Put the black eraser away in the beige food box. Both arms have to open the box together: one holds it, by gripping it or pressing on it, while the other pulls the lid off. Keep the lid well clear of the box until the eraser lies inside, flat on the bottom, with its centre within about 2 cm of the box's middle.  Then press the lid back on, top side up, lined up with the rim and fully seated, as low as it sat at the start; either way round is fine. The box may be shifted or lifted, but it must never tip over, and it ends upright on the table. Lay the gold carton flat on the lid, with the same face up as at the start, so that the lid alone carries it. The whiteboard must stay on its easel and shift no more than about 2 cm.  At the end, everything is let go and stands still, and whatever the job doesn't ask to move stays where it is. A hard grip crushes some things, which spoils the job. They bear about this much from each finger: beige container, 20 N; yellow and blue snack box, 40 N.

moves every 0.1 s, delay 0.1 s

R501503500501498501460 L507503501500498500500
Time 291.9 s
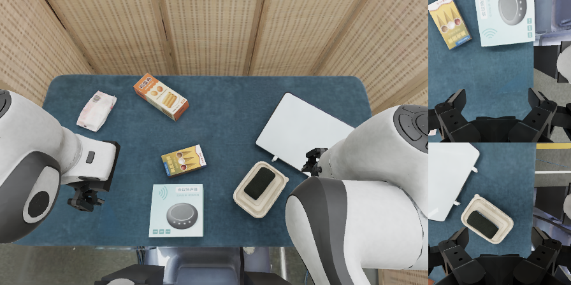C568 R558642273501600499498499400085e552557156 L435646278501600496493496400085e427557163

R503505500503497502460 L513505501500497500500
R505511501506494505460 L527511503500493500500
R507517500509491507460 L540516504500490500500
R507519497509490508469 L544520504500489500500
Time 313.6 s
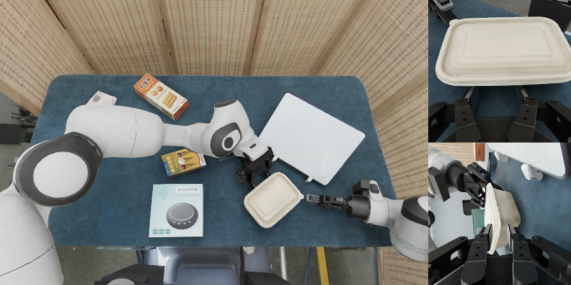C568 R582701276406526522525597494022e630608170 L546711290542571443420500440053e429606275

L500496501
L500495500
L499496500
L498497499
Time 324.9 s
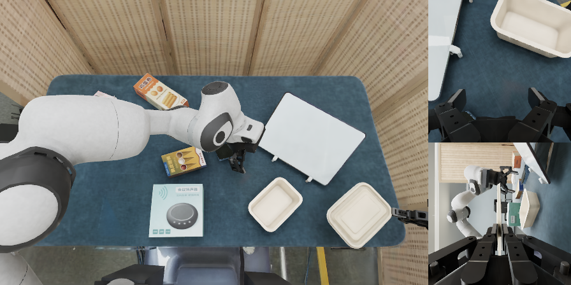C568 R636678263403499523499600502006e632623169 L532699308536589471458487410085e432582263

R513508501497497499494 L486499512505475515500
R506509503497497499494 L486498513505475515500
R502509503497497499494 L486498513505475515500
R500509502497497499494 L486498513506475515500
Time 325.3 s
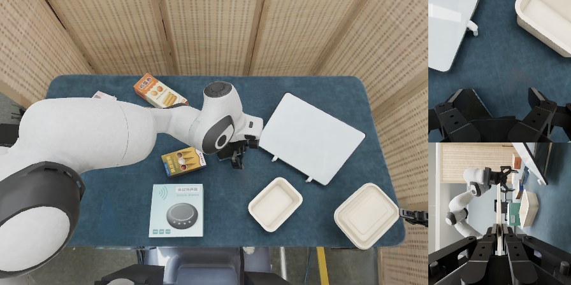C568 R639678263403498523499600502006e633625171 L528699313528594481481486403085e437577258

R500509502497497499494 L485500514506475515500
R501507502498497499494 L485501514506475516500
R501504502 L486501514506475515500
R501501502e501499506 L487501515506476515500
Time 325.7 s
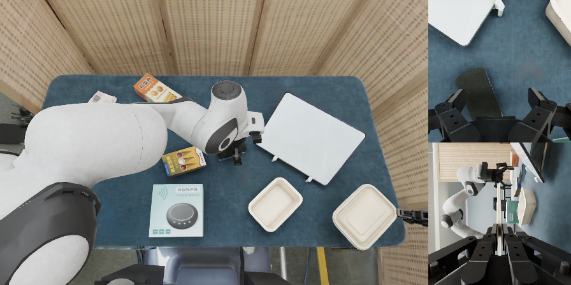C568 R639680263402500521500600500006e633626172 L523699318515598491506490401085e444573253

Re500496504 L487501516506476515500
L489508513504479513500
R500499498 L492515510503483510500
R500499498 L496516506502488506500
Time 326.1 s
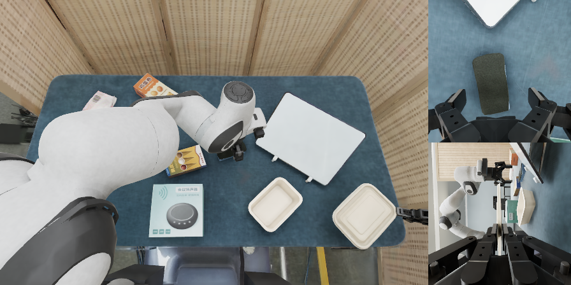C568 R639680264402500520500600500006e634627173 L519700322503600498526498403085e449572251

R500499498 L500520503501493503500
R499499498 L503522502500495502500
R499499499 L505524501500496501500
R499498499 L506524501500497500500
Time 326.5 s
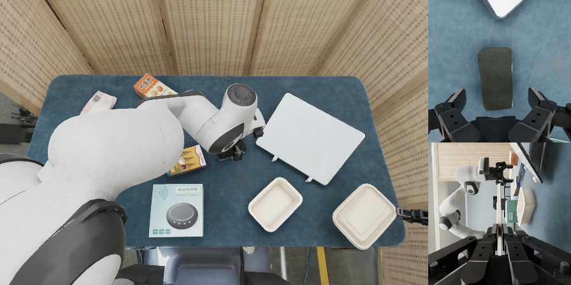C568 R639681264402500520500600499006e634627173 L517702323499600499530499405085e451573251

R499497499 L508524502500497499500
R499497500 L509523503501497499500
R498498500 L509522504501497499500
R498499501 L509521504501497499500
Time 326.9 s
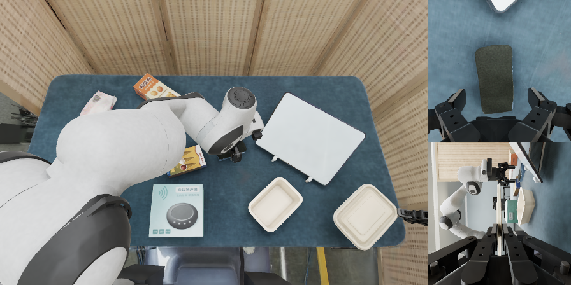C568 R640680263402500521500600499006e634626173 L516705322499600498530499405085e452575252

R497500501 L509518503501497499500
R498501501 L509516503501497499500
L509514503501497498500
L509512503501497498500
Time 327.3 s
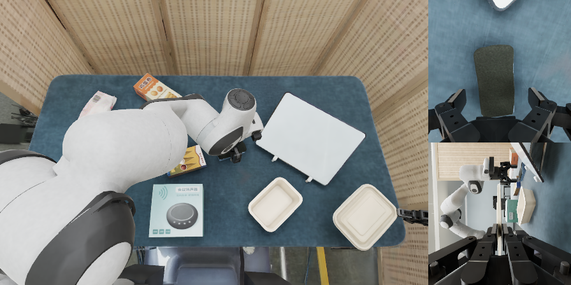C568 R639680263402500520500600500006e634625174 L516707322498600498530499404085e452576253

L509512503501497498500
L509512503501497499500
L507511502501497499500
L506509502
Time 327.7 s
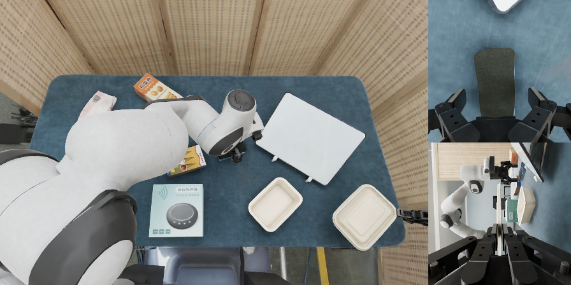C568 R639680263402500520500600500006e634625174 L518709323499600499532499405085e453577254

L503505501
hold
L499497501
L499496500
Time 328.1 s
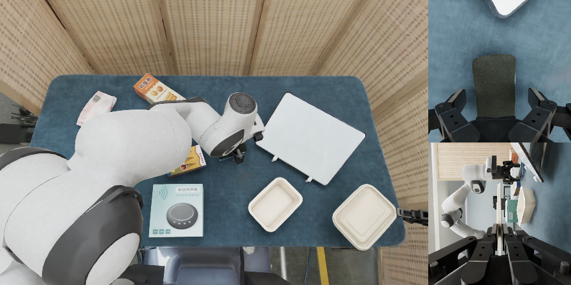C568 R639680263402500520500600500006e634625174 L519711323500600499533499405085e453579255

L499497499
L498497498
L498498498
L498498498
L498498498
L498498498
L498498498
L498498498500500500460
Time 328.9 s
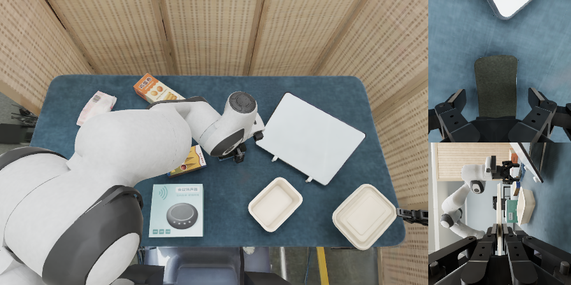C568 R639680263402500520500600500006e634625174 L519711324500600499533499405085e453579255

L498498498500500500460
L498498498500500500460
L498498498500500500473
L498498498500500500488
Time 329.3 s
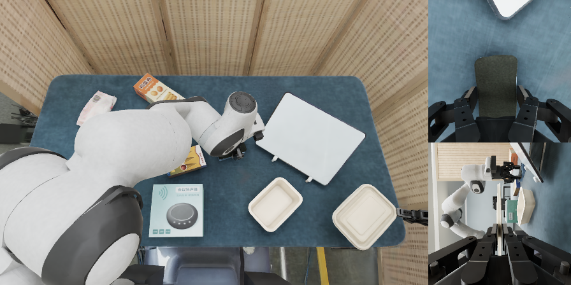C568 R639680263402500520500600500006e634625174 L519710324500600500533500405050e453578255

L498500498500500500492
L499500499500500500493
L500500500500500500493
hold
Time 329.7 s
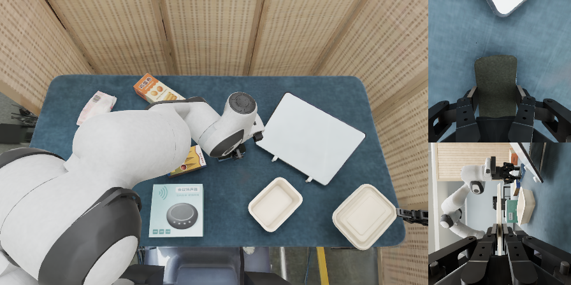C568 R639680263402500520500600500006e634625173 L518710323500600499532500405049e453578254

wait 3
L501494501
L501488501
L501473500
L500459499
L506454488498498500490
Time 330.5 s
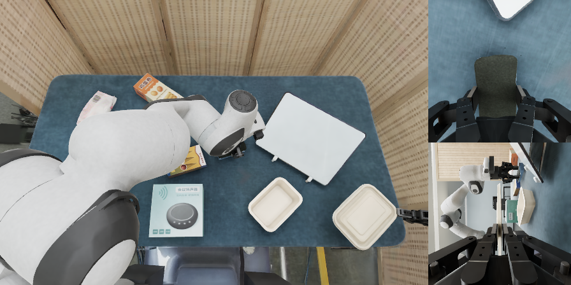C568 R639680263402500520500600500006e634625173 L519705325500600502532502405049e453575252

L512454478498496500490
L519468465497494499490
L524483456497492499490
L526495452496491500490
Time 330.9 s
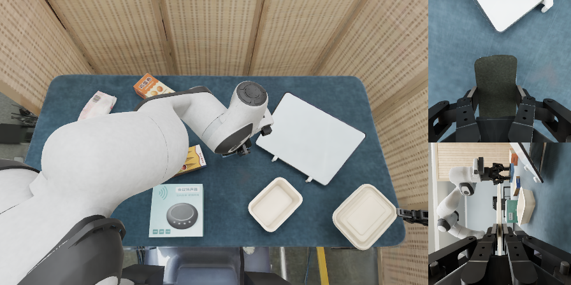C568 R639680263402500520500600500006e634625173 L523693319500600503537503407049e453570246

L528502451496491500490
L529503453497490499490
L530502454497490499490
L522500467498492498490
